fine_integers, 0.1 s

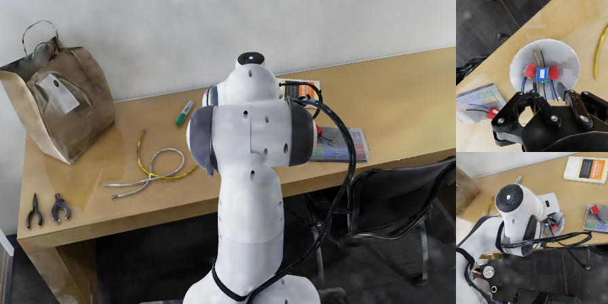R 639 -101 117, 17 -9 -98, 48 88 1, 49. Camera -342 69 1101, 68 -6 -73, -10 -100 -1
63860,-10110,11702,7389,28651,-615,4879

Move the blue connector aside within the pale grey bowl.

63335,-9982,8360,6922,27359,-1199,4842
